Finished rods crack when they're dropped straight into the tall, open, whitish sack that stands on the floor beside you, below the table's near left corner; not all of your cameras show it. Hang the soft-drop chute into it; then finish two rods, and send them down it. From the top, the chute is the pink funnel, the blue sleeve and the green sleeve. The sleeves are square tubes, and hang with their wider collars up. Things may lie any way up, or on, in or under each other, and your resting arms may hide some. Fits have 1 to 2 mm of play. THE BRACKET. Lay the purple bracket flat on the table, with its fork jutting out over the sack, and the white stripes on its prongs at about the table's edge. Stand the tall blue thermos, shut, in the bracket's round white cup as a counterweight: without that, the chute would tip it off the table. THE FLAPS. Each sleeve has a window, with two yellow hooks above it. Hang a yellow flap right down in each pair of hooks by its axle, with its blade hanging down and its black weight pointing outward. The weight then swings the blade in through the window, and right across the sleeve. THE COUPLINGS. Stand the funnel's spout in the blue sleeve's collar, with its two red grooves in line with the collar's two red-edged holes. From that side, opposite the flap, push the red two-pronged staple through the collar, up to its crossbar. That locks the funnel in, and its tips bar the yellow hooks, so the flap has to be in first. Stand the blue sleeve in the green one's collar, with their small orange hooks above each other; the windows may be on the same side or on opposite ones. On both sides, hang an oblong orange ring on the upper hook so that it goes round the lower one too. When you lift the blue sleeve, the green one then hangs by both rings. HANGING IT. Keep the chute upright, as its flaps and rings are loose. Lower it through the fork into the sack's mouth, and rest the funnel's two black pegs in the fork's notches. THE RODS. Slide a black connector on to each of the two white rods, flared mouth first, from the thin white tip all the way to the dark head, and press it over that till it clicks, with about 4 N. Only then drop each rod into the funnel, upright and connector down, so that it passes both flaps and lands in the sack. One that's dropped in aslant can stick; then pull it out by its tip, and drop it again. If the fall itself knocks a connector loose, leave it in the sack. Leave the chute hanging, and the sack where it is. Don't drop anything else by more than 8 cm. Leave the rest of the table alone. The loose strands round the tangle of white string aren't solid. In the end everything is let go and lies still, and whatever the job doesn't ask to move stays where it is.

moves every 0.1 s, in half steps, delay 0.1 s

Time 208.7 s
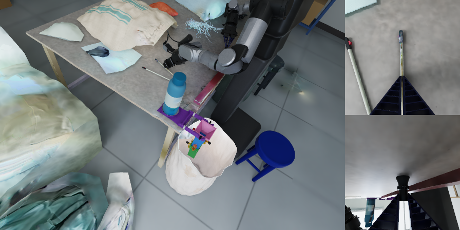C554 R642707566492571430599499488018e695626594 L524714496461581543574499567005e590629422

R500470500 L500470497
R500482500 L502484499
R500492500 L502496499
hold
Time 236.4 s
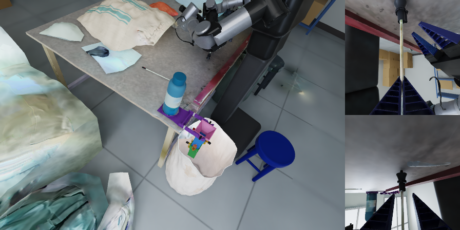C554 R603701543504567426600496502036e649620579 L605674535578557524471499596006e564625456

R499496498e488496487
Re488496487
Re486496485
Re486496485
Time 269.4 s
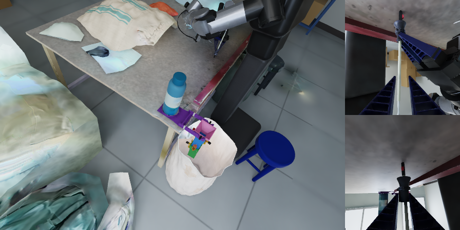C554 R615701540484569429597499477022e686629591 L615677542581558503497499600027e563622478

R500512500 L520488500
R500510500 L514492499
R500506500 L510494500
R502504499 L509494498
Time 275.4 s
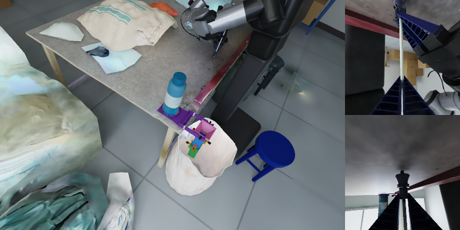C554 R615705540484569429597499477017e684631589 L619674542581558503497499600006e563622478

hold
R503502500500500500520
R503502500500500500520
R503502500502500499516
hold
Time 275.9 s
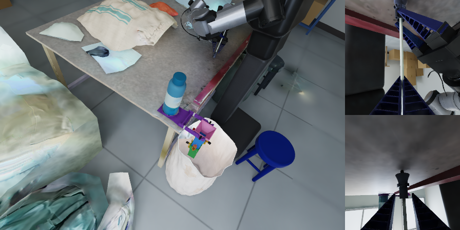C554 R615705540484569429597499477035e684631589 L619674542582558503497499600006e563622477

hold
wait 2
R503486518
R507470532
R504460542
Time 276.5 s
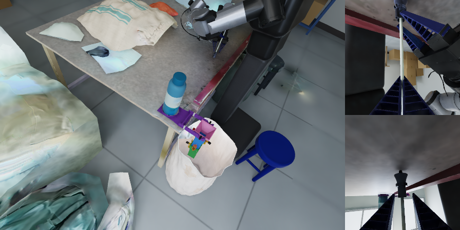C554 R616704542485570430597498477037e685630590 L619674542582558503497499600006e563622477

R503460538
R501476522
R498490507
R499496498
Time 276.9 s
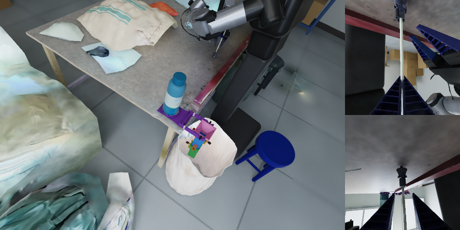C554 R617698548484570430597498477037e687626594 L619674542582558503497499600006e563622477

R497496500
R497496500
R497496500
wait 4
R514476525498500501534 L504476462
R527452552498502501534 L509454423501498502495
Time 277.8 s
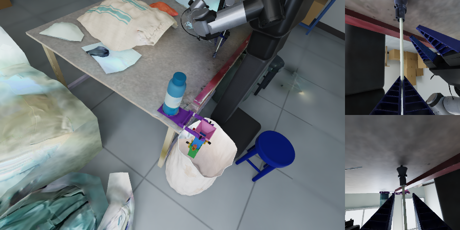C554 R617696548484569429597498477043e688626594 L619673541582558503497500600006e562621475

R527454559500502500520 L507464417504500502495
R521462544 L508478424503504500495
R517464542 L504484429
R509478528 L503490458500502500495
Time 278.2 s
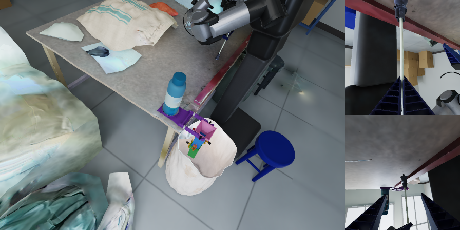C554 R622687559484568429597498476070e692620599 L620667524581559503497498600006e558618459

R511476527 L502494456500506500495
R517466532 L500494437498508501495
R518462544 L499494426497508500495
R511478524 L501494454
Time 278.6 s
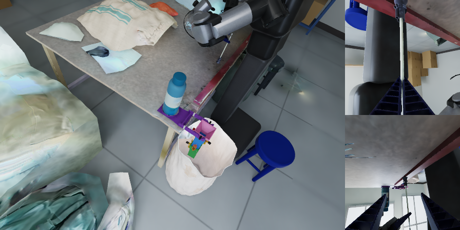C554 R625681565484568429597498476070e695617601 L620665513581559500501499600006e557614451

R503494510 L499498456497504500495
L498500438497508500495
L499500426497510500495
L501500454497506500495
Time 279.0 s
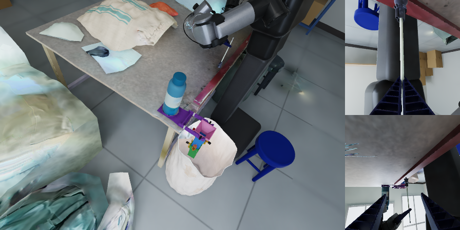C554 R626679567484569429597498476070e696615602 L620665501581558495506500600006e557611443

L501502454497508500495
L499502436496512498495
L498504424495514496495
L499504453496508498495
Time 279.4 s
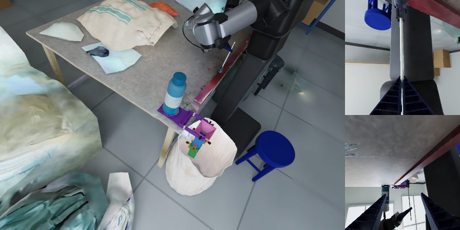C554 R626679567484569429597498476070e696615602 L620665490581558488514502599006e558607438

L499504453497508500495
L497506437497512500495
L496506425493514498495
L499504456496508498495
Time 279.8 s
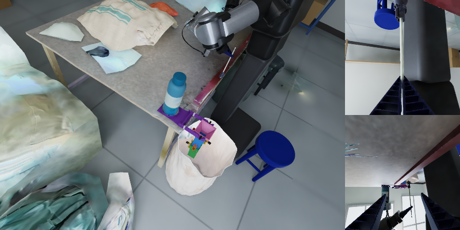C554 R626679567484569429597498476070e696615602 L619665478580556480521504598006e558604433

L496506455497508500495
L493506438499514498495
L493506425495516496495
L496504455496510498495
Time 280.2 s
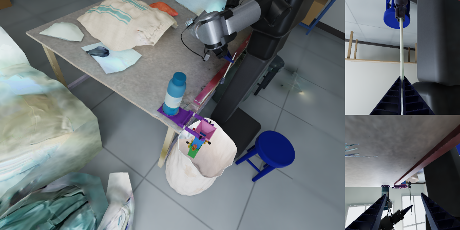C554 R626679567484569429597498476070e696615602 L618666466579555472530505595006e559601430

L493504455497510500495e496478495
L487504437499514498495e496470491
L486504428497516500495
L492502453497512500495
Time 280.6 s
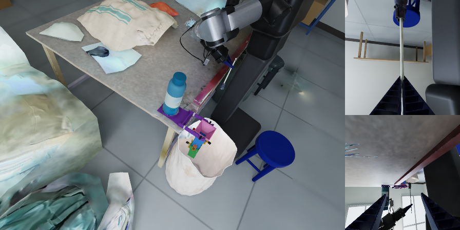C554 R626679567484569429597498476070e696615602 L616667455577554465539506592006e559597428

L492500453498512497495
L484500436499516498495
L482500426497518500495
L491500454499512498495
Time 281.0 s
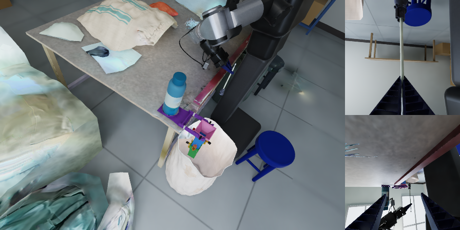C554 R626679567484569429597498476070e696615602 L613667443573553456548506587006e559593425

L489498456499510498495
L480498437499516498495e496468495
L477496427499520498495e498466497
L483498458500512500495
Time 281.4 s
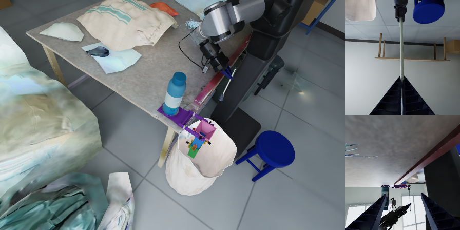C554 R626679567484569429597498476070e696615602 L610667432568551448558505582006e560589424

L484496459500512500495
L477494440502518499495
L476492428500520497495
L486496455499512498495
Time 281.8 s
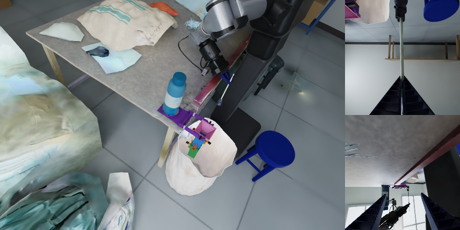C554 R626679567484569429597498476070e696615602 L605666421562552441567504574006e560584422

L486494458500512500495
L475492441503518500495
L474490432502520499495
L485494456499512498495
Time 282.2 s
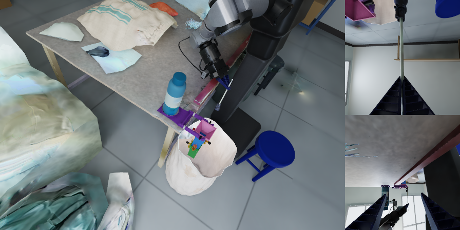C554 R626679567484569429597498476070e696615602 L600665410555553435575503566006e561578421

L483494458500512500495
L472494443503520500495
L470488435502522499495
L484492459502512499495
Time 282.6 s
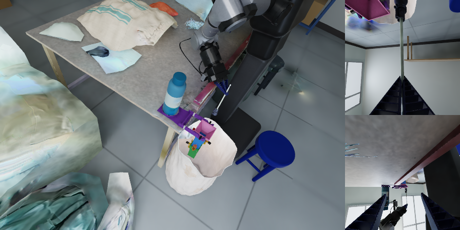C554 R626679567484569429597498476070e696615602 L595663400546553429583502556006e563573420

L481492459500512500495
L469492443503520500495
L471490439503520500495
L484492459500512500495
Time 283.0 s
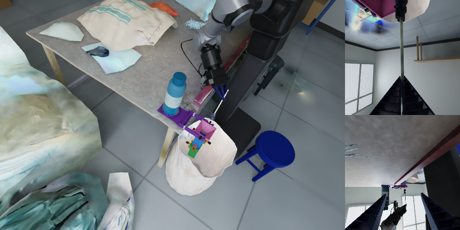C554 R626679567484569429597498476070e696615602 L589662389537555425589501545006e564567419

L486494468500510500495
L482498466502512499495
L485496466502512499495
L487498472500510500495
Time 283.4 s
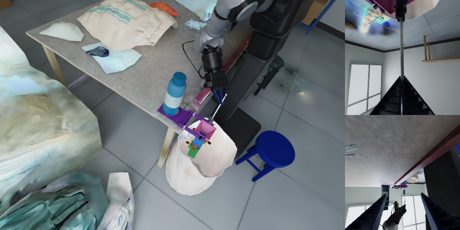C554 R626679567484569429597498476070e696615602 L585661383531556423593500537006e565563419

L491498479500506500495
L492498483500504500495
L492496483500504500495
L495498486500504500495
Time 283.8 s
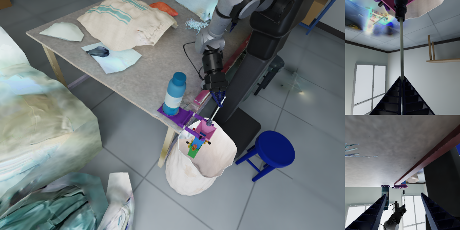C554 R626679567484569429597498476070e696615602 L583661379527557422595500533006e566561419

L495498486500504500495
L494500489500504500495
L494498489
L496498491500504500495
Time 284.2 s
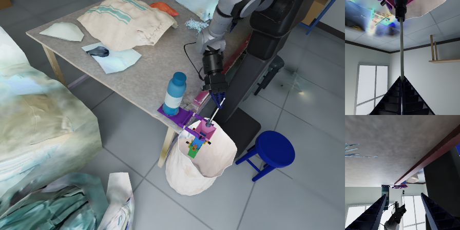C554 R626679567484569429597498476070e696615602 L582661377525557422595500530006e566561420

L497498492
L502498496
hold
hold
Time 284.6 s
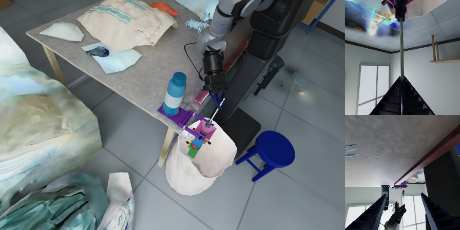C554 R626679567484569429597498476070e696615602 L582661376524557421596500529006e566561419

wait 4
L499524498
L498546497
L500552497
L500548497
L502546499
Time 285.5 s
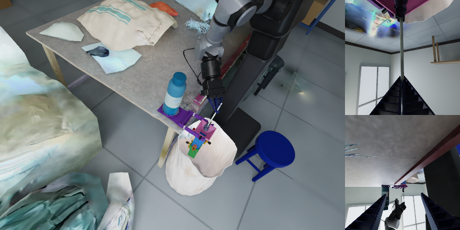C554 R626679567484569429597498476070e696615602 L581670376523557421596500529006e565569418

L500546500
L499548498
L499548498
L499526498499500498535
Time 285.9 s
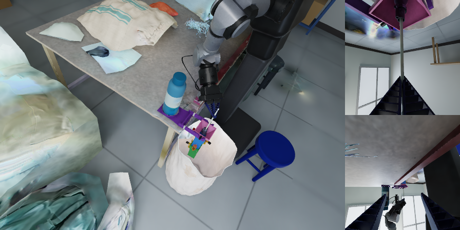C554 R626679567484569429597498476070e696615602 L582680376524557421596500529006e565579417

L498506501499500498535
L497500502500500500525
L500502503500500500506
L500502503
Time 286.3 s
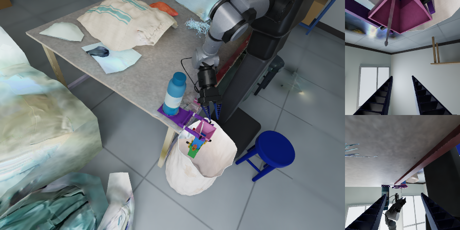C554 R626679567484569429597498476070e696615602 L582681375524556421596500529039e565582417

L500502503
hold
hold
hold
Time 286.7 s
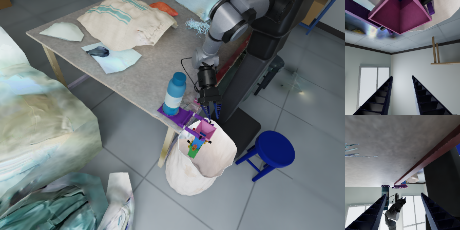C554 R626679567484569429597498476070e696615602 L582682375524556421596500529039e565582417

L493480518
L489460536
L482454546
L485454546
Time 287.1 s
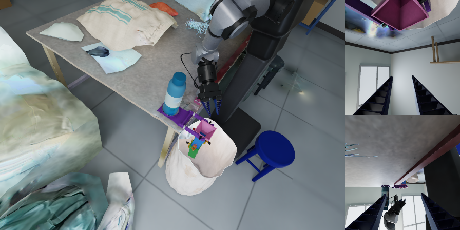C554 R626679567484569429597498476070e696615602 L580676380524556421596500529039e564579418

L491474527
L496494508
hold
hold
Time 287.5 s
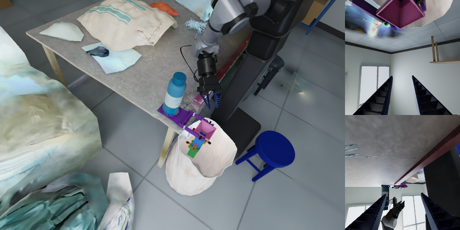C554 R626679567484569429597498476070e696615602 L579672384524556421596500529039e563575418

hold
hold
hold
hold
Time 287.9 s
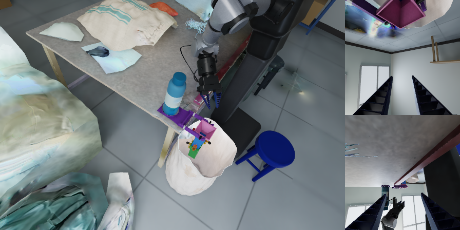C554 R626679567484569429597498476070e696615602 L579672384524556421596500529039e563575418

hold
hold
hold
hold
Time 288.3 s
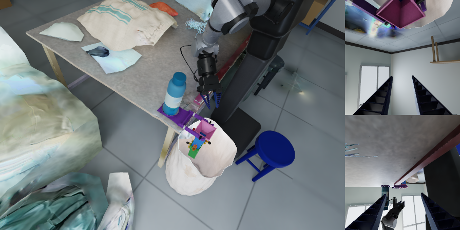C554 R626679567484569429597498476070e696615602 L579672384524556421596500529039e563575418

hold
hold
hold
hold
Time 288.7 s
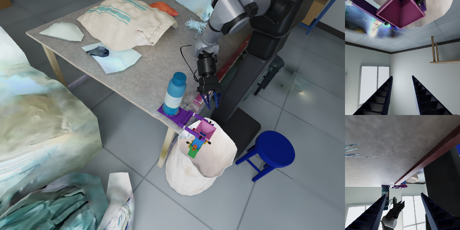C554 R626679567484569429597498476070e696615602 L579672384524556421596500529039e563575418

hold
hold
hold
hold
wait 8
done
